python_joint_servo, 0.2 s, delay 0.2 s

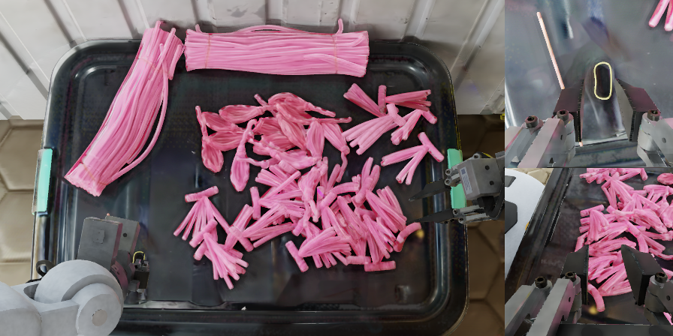R joints -34 32 -28 79 22 17 -66, 346 -185 153, -13 75 -64, 99 17 0, 30. L joints 25 -30 68 -109 -89 11 -46, 296 230 35, 34 -5 -94, -19 -98 -1, 29. Camera 95 48 1150, 30 0 -95, -1 -100 0
right.servo_j([-0.588, 0.560, -0.480, 1.380, 0.383, 0.301, -1.143])
right.gripper.move(0.030)
left.servo_j([0.438, -0.525, 1.190, -1.907, -1.561, 0.190, -0.795])
left.gripper.move(0.029)

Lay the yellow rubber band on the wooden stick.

left.servo_j([0.396, -0.256, 1.114, -2.122, -1.582, 0.295, -0.731])
left.gripper.move(0.030)
